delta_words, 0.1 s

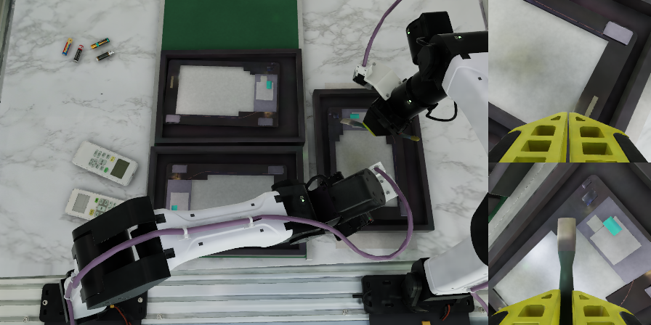R 223 752 312, -33 94 -2, 67 25 70, 8. L 190 787 170, 55 79 27, 44 0 -90, 0. Camera 856, -2 95 30, 100 3 0

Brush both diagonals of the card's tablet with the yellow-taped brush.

R left 1 down 4 near 10 tipnear 3 ccw 2 close 8 L left 4 down 5 near 2 tipleft 1
